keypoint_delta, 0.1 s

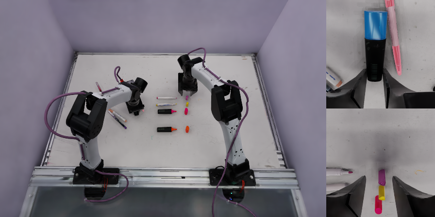R 125 912 589, 0 98 22, 100 0 -1, 45. L -147 934 492, -14 94 31, 93 2 38, 25. Camera 954, 0 88 48, 100 0 0

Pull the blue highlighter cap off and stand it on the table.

R508466491466497497519503496 L501477501479501490526502509
